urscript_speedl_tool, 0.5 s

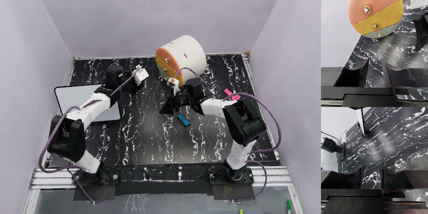R 4 854 500, -93 34 13, 28 46 84, 44. L -111 775 604, 64 42 65, 52 39 -76, 43. Camera 955, -1 86 51, 100 1 0

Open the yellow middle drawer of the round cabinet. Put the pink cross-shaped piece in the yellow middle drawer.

speedl(in_tool([-0.025, 0.067, -0.096, -0.24, -0.05, 0.02]), a=5) # right
rq_move(113) # right
speedl(in_tool([-0.002, 0.017, 0.122, 0.06, 0.07, 0.18]), a=5) # left
rq_move(128) # left
